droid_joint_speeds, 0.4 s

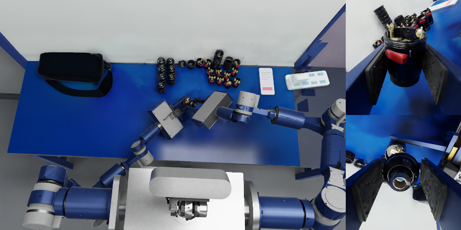R joints -26 70 9 -104 44 63 -148, 416 -43 155, 42 47 -78, -79 61 -6, 40. L joints -74 -98 135 -89 51 7 -6, 453 -13 81, 74 -64 -22, -66 -60 -46, 35. Camera 1 37 1297, 30 0 -95, 5 -100 1

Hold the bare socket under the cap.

[0.02, 0.02, -0.06, 0.07, 0.00, -0.07, 0.01, 1.00, 0.05, -0.02, -0.04, -0.05, 0.17, 0.01, 0.13, 1.00]
